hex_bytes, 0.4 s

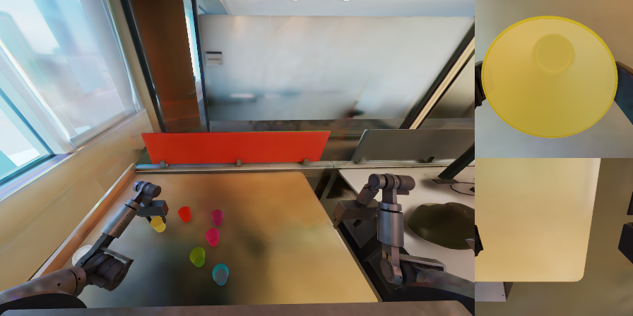R 533 704 421, 2 100 0, 100 -2 5, 96. L -484 852 537, 0 100 0, 100 0 1, 79. Base. Camera 933, 0 58 82, 100 0 0

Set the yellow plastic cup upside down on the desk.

80080080080080080008980280080480180780044B800800800
